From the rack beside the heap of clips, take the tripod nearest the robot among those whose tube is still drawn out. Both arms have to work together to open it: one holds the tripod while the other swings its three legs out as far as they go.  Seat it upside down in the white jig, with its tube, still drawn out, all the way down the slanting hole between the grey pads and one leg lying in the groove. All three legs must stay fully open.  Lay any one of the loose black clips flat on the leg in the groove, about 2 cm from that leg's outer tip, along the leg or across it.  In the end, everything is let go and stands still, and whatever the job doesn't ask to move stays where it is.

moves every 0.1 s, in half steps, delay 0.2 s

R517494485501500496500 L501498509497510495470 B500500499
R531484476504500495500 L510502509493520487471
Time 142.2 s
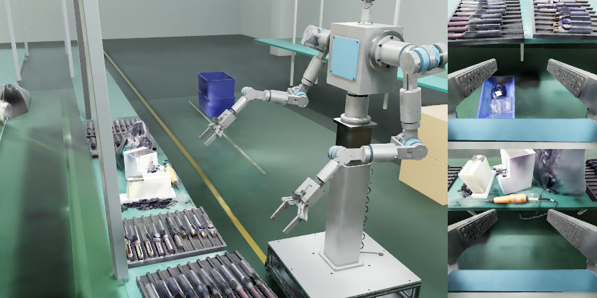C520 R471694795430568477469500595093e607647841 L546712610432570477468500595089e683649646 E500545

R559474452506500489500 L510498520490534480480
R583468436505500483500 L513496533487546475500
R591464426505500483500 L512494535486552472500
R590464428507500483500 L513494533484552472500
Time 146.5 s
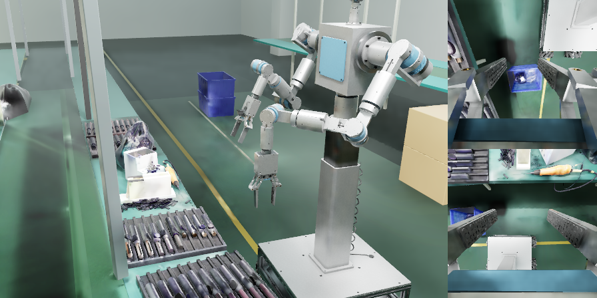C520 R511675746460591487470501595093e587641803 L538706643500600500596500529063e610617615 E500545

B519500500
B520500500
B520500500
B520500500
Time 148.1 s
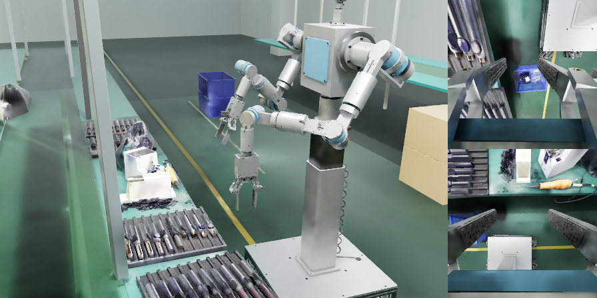C520 R492675740460591487470501595093e568641797 L519706637500600500596500529063e591617609 E500545

B519500500
B519500500
B520500500
B520500500
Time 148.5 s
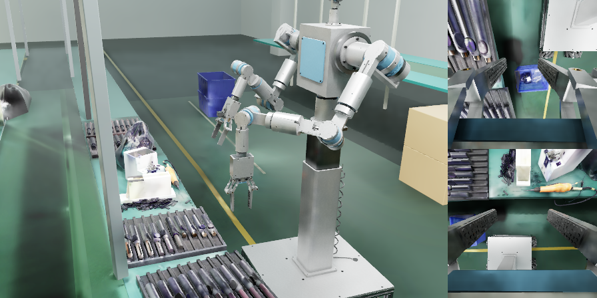C520 R487675739460591487470501595093e563641795 L514706635500600500596500529063e586617607 E500545

B520500500
B519500500
B519500500
B519500500
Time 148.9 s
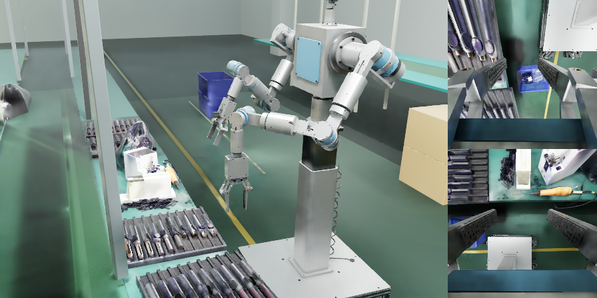C520 R483675737460591487470501595093e559641794 L510706634500600500596500529063e582617606 E500545

B519500500
B519500500
B519500500
B519500500
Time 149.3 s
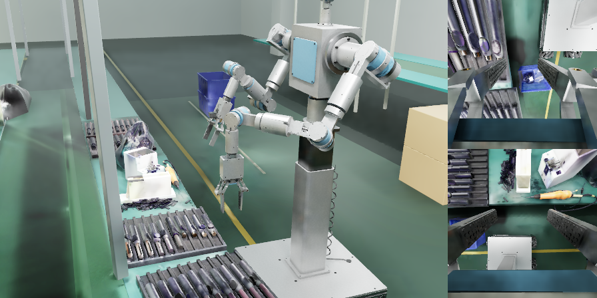C520 R478675736460591487470501595093e554641793 L505706632500600500596500529063e577617604 E500545

B520500500
B520500500
B520500500
B520500500
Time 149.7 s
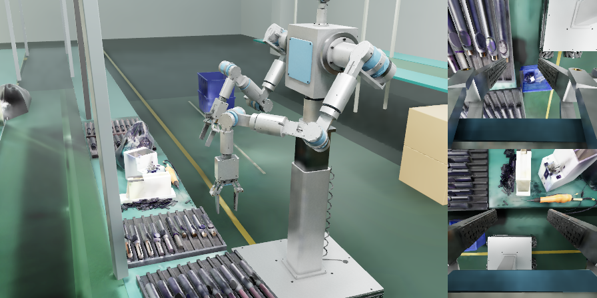C520 R474675734460591487470501595093e550641791 L501706631500600500596500529063e573617603 E500545

B519500500
B519500500
B519500500
B519500500
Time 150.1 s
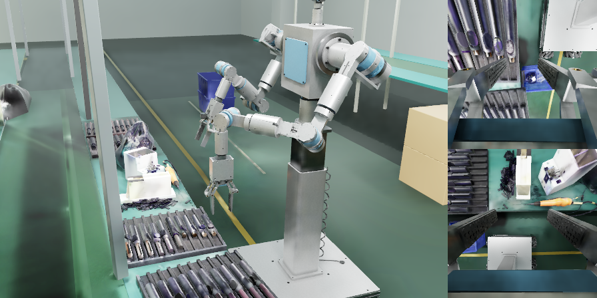C520 R468675733460591487470501595093e544641789 L495706629500600500596500529063e567617601 E500545

B519500500
B519500500
B519500500
B519500500
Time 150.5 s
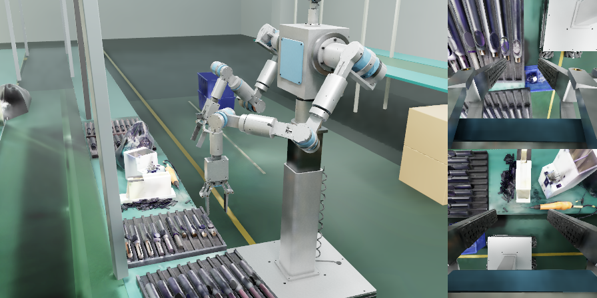C520 R464675731460591487470501595093e540641788 L491706628500600500596500529063e563617600 E500545

B520500500
B520500500
B520500500
B519500500
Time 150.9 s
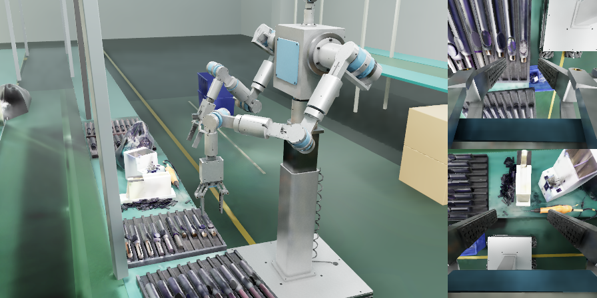C520 R459675730460591487470501595093e535641786 L486706626500600500596500529063e558617598 E500545

B519500500
B519500500
B519500500
B519500500
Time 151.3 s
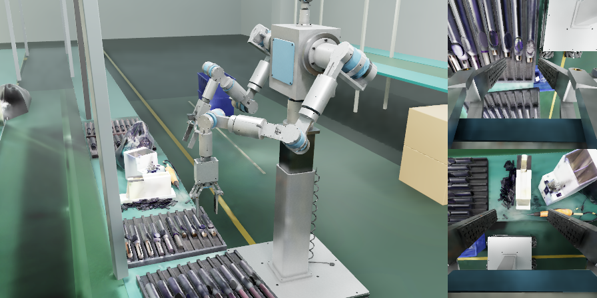C520 R454675728460591487470501595093e530641785 L481706625500600500596500529063e553617597 E500545

B520500500
B520500500
B520500500
B519500500
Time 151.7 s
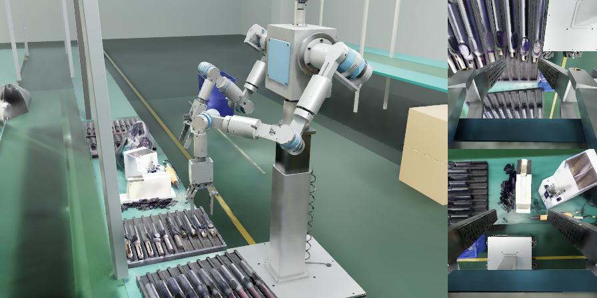C520 R450675727460591487470501595093e526641784 L477706623500600500596500529063e549617595 E500545

B519500500
B519500500
B519500500
B519500500
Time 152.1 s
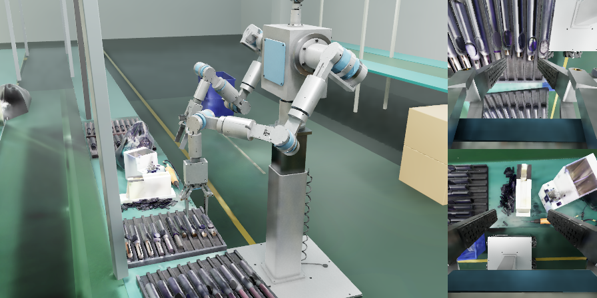C520 R445675725460591487470501595093e521641782 L472706622500600500596500529063e544617594 E500545

B519500500
B519500500
B519500500
B520500500
